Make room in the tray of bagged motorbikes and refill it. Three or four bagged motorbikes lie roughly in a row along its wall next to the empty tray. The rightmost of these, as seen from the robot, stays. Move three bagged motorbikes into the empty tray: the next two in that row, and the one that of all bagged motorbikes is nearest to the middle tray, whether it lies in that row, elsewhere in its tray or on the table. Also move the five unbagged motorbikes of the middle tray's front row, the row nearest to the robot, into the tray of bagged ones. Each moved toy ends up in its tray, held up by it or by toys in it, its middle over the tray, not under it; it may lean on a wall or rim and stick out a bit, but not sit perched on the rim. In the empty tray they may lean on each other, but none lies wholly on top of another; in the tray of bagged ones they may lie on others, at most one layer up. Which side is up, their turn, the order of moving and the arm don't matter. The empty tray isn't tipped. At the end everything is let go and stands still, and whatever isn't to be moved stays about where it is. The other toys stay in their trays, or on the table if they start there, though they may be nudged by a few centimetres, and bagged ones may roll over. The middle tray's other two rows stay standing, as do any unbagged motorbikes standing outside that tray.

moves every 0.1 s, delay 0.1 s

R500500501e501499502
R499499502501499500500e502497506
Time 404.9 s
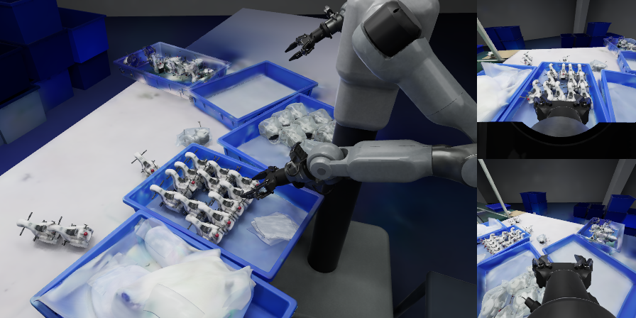C538 R554652622419559493491500600090e664633555 L511693460429562533542500591089e639616400

R497498504501498499500e504494513
R495497506501496498500e506490522
R493496509502495498500e508486529
R492496511503494497500e509482534
R490496510503493496500e508478539
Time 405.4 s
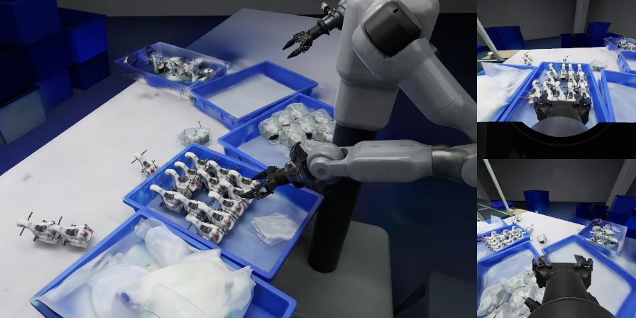C538 R551651625421561490485497599090e666627566 L511693460429562533542500591089e639616400

R488495511503492495500e507473544
R486496511503492494500e504468548
R483496511503491494500e501463551
R480497509503490493500e496459554
R478499509503490492500e490454555
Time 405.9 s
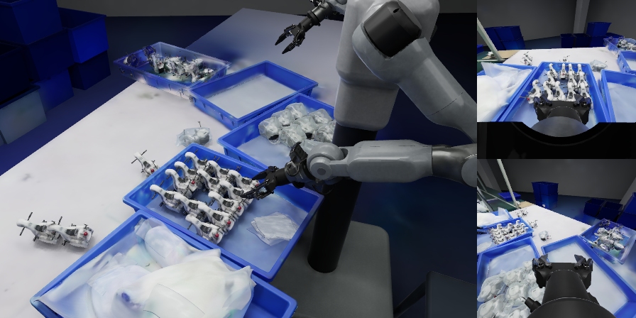C538 R543648631429568482471495596090e667611588 L511693460429562533542500591089e639616400

R475501507503490491500e484451555
R474504505504490490500e477448554
R471505502504489490500e469446552
R469508499503489489500e460445549
R467512497503490489500e451446544
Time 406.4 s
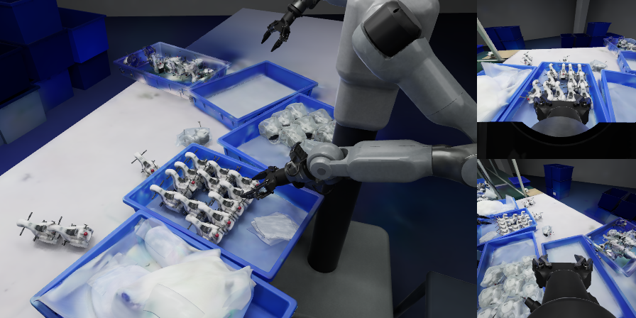C538 R529649633444578474455497589090e654587613 L511693460429562533542500591089e639616400

R465514494504490489500e444447538
R464518491505490488500e436450532
R462521487505491488500e429454525
R462524483505491488500e424459517
R462527478506491488500e420464510
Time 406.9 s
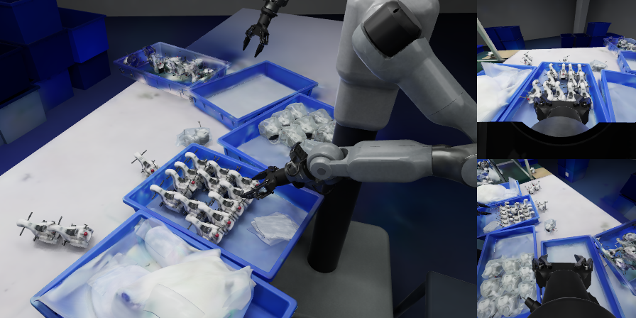C538 R510657628463589472443502582090e624564628 L511693460429562533542500591089e639616400

R461528476507491490500e418469501
R461530472506490491500e417476493
R464533469506491491500e418482486
R464534465507491492500e420489479
R466534460507491493500e424494473
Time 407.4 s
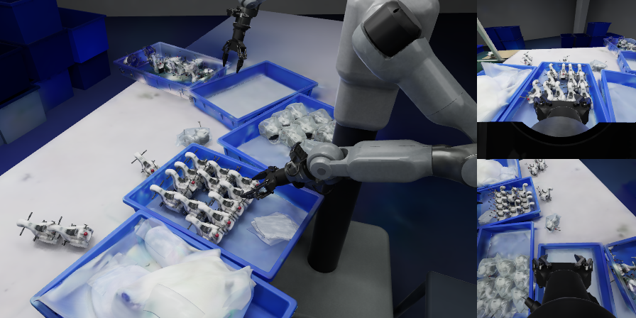C538 R491672615480595478433503574090e586553625 L511693460429562533542500591089e639616400

R467534457506491494500e428499468
R470534455506491495500e433504464
R472533453506491496500e440507462
R476532451505492496500e447509460
R478530452504492497500e453511460
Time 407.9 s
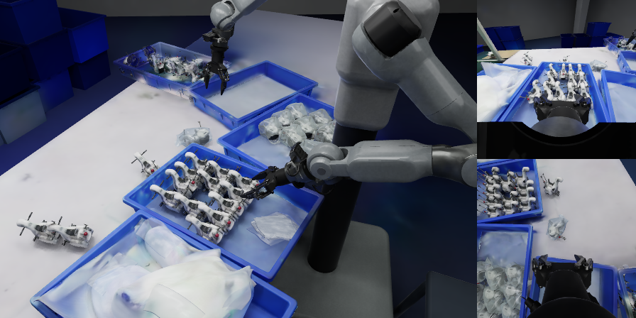C538 R475687593489598484424502565090e555554609 L511693460429562533542500591089e639616400

R482527454503492498500e460511462
R484524457503493499500e467510464
R487521461503494500500e473510468
R490518465502495500500e479509472
R494514471501496500500e484508477
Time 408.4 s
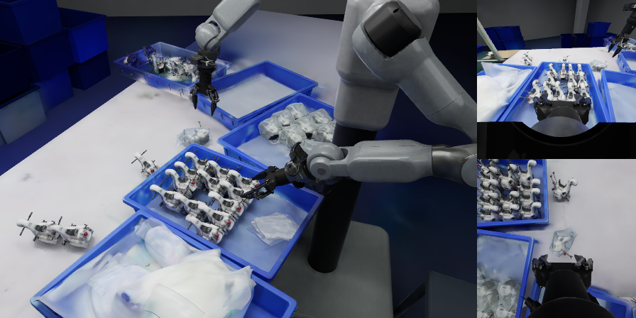C538 R467698572492599487418501557090e539558594 L511693460429562533542500591089e639616400

R495510480501497500500e489506483
R497506489e493504490
R499503496e497502495
hold
hold
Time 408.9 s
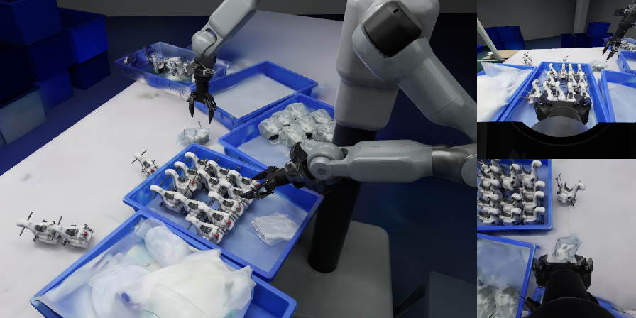C538 R466701567493599488416500555090e535561588 L511693460429562533542500591089e639616400

hold
hold
R498511501500501500489
R496520501500501500489
R497530501500501500492
R498531500
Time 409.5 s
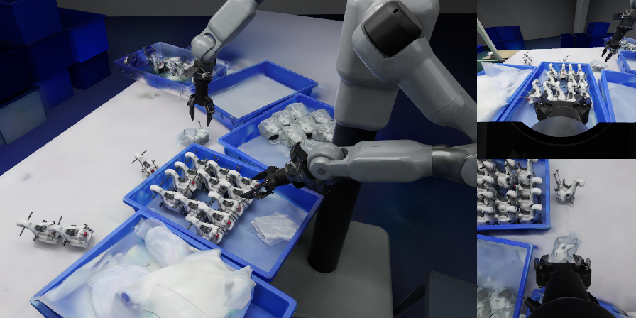C538 R464708568492599488417500556080e534565586 L511693460429562533542500591089e639616400

R499525499
R500520498
R500517498
R501516498
R500512499
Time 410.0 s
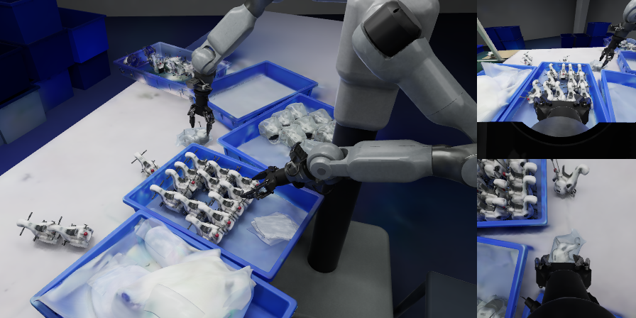C538 R464718568492599488417500556080e533575583 L511693460429562533542500591089e639616400

R500508499
R499507499e503511502
R500506499e503511502
R501506499
R500505501
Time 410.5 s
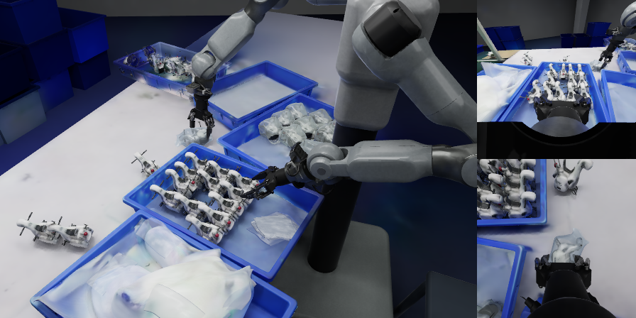C538 R464722567492599488417500556080e533579583 L511693460429562533542500591089e639616400

R499505500
R500505499
R500504498
R500502499
hold
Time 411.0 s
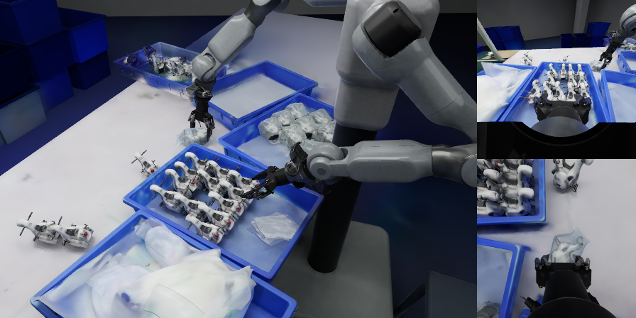C538 R464724567492599488417500556079e533581582 L511693460429562533542500591089e639616400

hold
hold
R500500499500500500460
R500500499500500500460
R500500500500500500460
R500500500500500500460
